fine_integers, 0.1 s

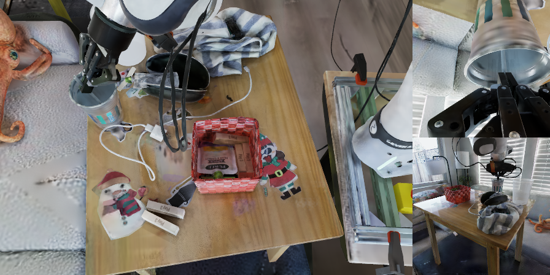R 714 47 131, 52 36 -77, -57 82 0, 5. Camera 452 415 660, 3 -45 -89, -100 -5 -1
71357,4728,13102,-7441,23598,2608,513

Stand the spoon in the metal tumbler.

71351,4728,13092,-7451,23608,2635,4429
